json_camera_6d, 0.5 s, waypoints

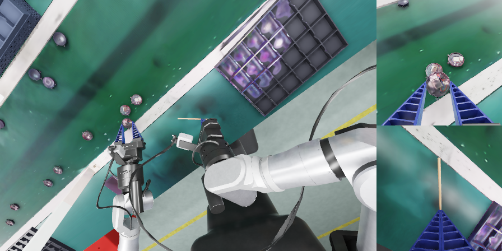R 50 -17 666, -23 -54 81, 15 -84 -51, 2. L -232 -2 717, -16 -95 27, 98 -20 -9, 41. Camera 706, 0 42 -91
{"right": {"position": [0.050, -0.017, 0.666], "rotation": [-0.961, -0.006, -0.278, 0.154, -0.845, -0.513], "gripper": 0.002}, "left": {"position": [-0.232, -0.002, 0.717], "rotation": [-0.140, -0.247, -0.959, 0.976, -0.196, -0.092], "gripper": 0.041}}

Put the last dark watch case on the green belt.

{"right": {"position": [0.054, -0.036, 0.702], "rotation": [-0.992, -0.115, -0.053, 0.127, -0.904, -0.409], "gripper": 0.000}, "left": {"position": [-0.277, -0.001, 0.737], "rotation": [-0.233, -0.221, -0.947, 0.931, -0.331, -0.152], "gripper": 0.022}}
